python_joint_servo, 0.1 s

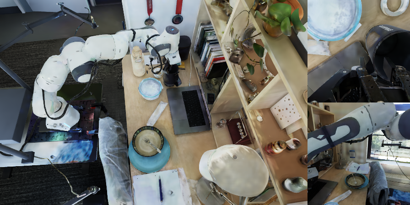R joints 6 37 15 -79 -11 114 51, 691 208 209, 0 0 -100, 50 87 0, 35. Camera 543 -564 1273, 3 46 -89, 100 -7 0
arm.servo_j([0.102, 0.641, 0.259, -1.380, -0.186, 1.994, 0.890])
arm.gripper.move(0.035)

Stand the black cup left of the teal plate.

arm.servo_j([0.104, 0.661, 0.257, -1.383, -0.190, 2.017, 0.892])
arm.gripper.move(0.036)
